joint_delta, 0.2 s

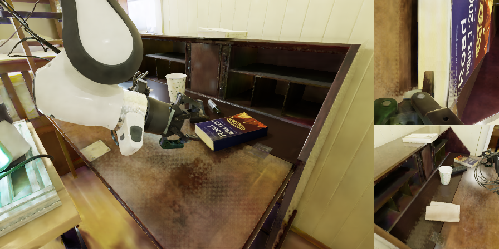R joints -39 17 -13 -146 141 126 -75, 410 -377 48, 86 -29 -43, 41 -11 90, 60. Camera 88 -655 286, 61 63 -48, 72 -70 0

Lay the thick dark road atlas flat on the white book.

R496545501525515472502499
